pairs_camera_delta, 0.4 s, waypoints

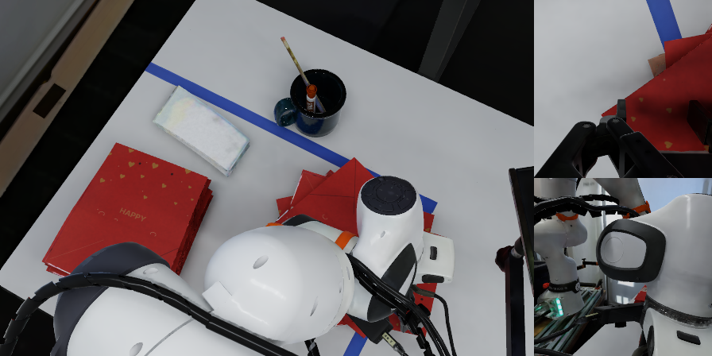R 206 218 1182, 16 58 80, -57 -61 56, 60. Camera 1251, 0 -40 -91

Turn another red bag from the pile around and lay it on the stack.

position x=-28 y=-34 z=+13 rotation rx=-0.2 ry=+0.0 rz=+0.2 grip=-1
